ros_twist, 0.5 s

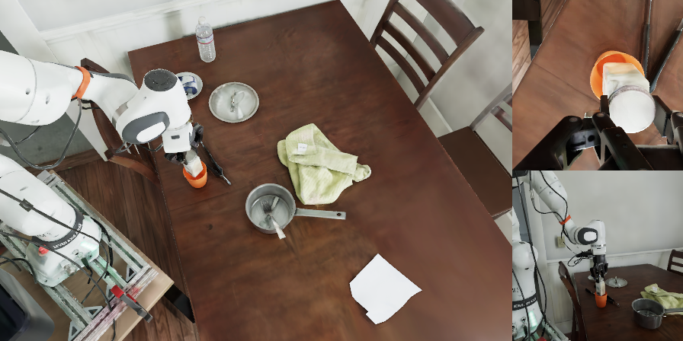R 382 -128 174, 1 0 -100, 100 6 1, 44. Camera 109 -629 1123, 34 30 -89, 64 -76 0

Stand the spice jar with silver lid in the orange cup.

twist: {linear: {x: 0.000, y: 0.000, z: -0.044}, angular: {x: 0.00, y: 0.00, z: 0.01}}
gripper: {position: 0.004}
